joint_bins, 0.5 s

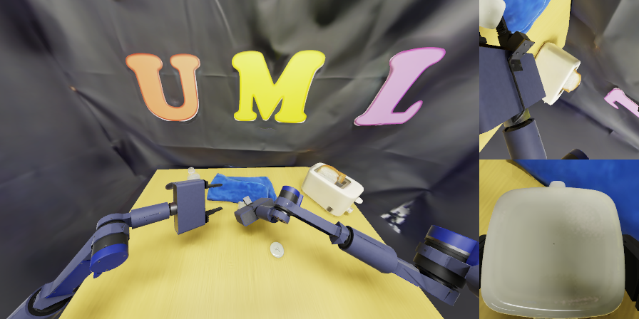R joints 4 81 26 -84 25 65 35, 712 -26 64, 56 32 -77, 50 -87 0, 57. L joints 12 79 -47 -107 -36 53 -117, 653 78 234, 53 -76 -37, 58 0 82, 82. Base. Camera 359 -1 651, 78 0 -63, 0 -100 0

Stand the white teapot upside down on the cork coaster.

128 128 128 128 127 127 128 255 128 128 128 128 128 128 128 255 128 128 128
